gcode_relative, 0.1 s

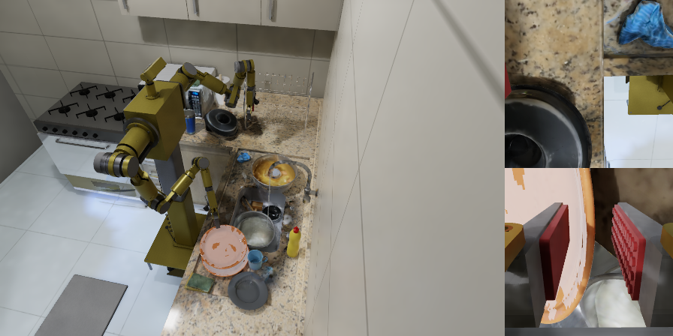R 368 -283 219, 30 -49 -82, -40 71 -57, 24. L 405 430 458, -1 1 -100, -1 -100 -1, 83. Camera 763 -1246 1634, -15 71 -69, 98 20 0

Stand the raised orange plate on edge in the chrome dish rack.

T1 G91 G1 X0.6 Y-0.7 Z-1.0 A-1.0 B-0.5 C0.0 S25.3
